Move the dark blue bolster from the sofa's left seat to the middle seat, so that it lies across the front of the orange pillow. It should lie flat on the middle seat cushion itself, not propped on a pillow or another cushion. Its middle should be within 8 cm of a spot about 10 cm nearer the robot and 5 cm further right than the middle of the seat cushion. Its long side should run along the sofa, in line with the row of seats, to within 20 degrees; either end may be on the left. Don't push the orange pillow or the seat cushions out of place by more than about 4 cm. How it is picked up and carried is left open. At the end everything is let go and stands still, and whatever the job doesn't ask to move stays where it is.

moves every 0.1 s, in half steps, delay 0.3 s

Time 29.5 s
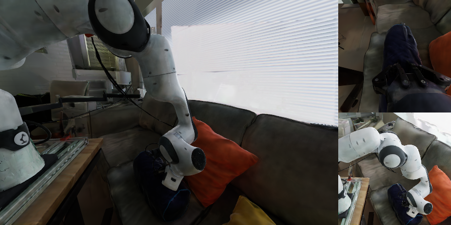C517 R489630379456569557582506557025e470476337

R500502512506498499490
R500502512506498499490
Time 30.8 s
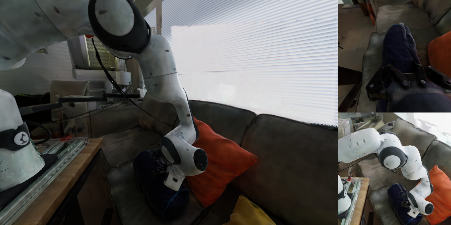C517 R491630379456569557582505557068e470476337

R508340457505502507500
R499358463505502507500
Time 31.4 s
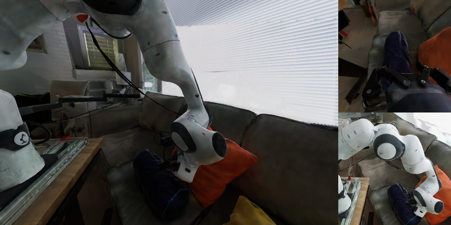C517 R501609370456569558581503558088e468461332

R470460498505502507500
R472462499505502507500
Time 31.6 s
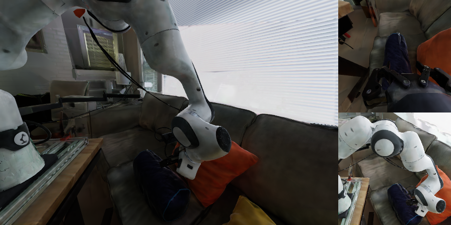C517 R502604369456569558581503558088e466458331

R476462499505502505500
R482464499
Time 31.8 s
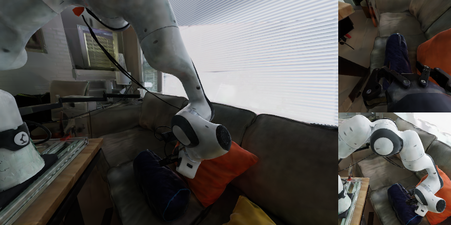C517 R502604369456569558581503558088e466457331

R488470498
R494482499
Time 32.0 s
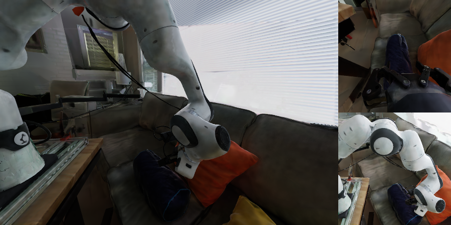C517 R500603369455568558581504558088e466456331

R498492500
hold
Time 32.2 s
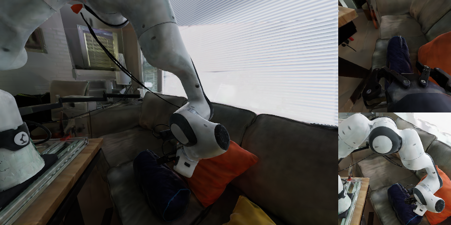C517 R499601369455567559581504558088e465454330

R502508502
R504508503
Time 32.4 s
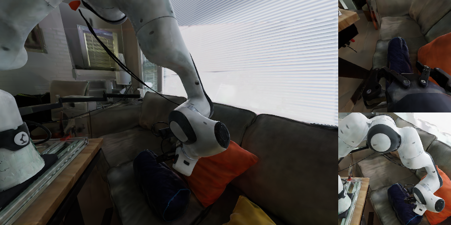C517 R498598368455567559582504557088e464453330

R504508503
R504508503
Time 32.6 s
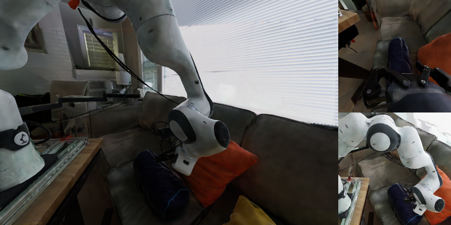C517 R498598368455567559582504557088e464452330

R504508503
R504508503
R504508503
R506508503
R506506501
R508506502
R508504502
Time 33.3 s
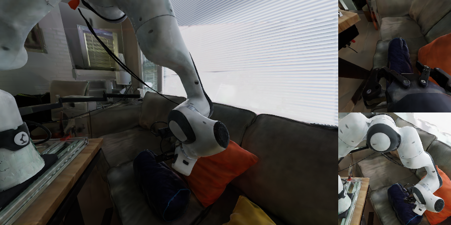C517 R498598368455567559582504557088e464452330

R506502501
hold
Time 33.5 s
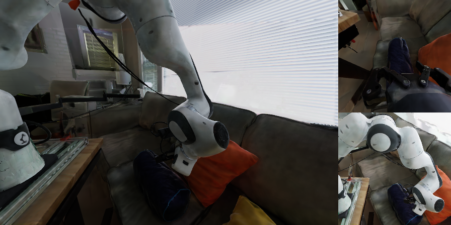C517 R498599368455567559582504558088e464453330

hold
hold
